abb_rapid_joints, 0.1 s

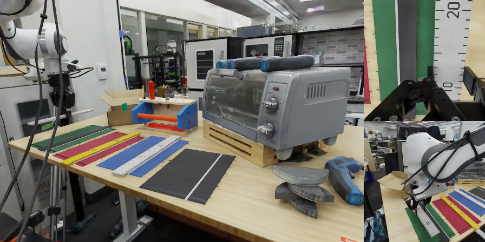R joints 34 40 13 -83 -8 120 47, 507 501 94, -3 0 -100, -1 100 0, 40. Camera -16 -410 305, 81 52 -28, 53 -85 -5
MoveAbsJ [34.5,39.5,12.8,-83.0,-8.5,120.5,46.6], vmax, fine, tool0;
g_MoveTo 39.8;

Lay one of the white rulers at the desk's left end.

MoveAbsJ [40.1,49.8,11.7,-65.5,-10.3,114.7,51.2], vmax, fine, tool0;
g_MoveTo 0.0;
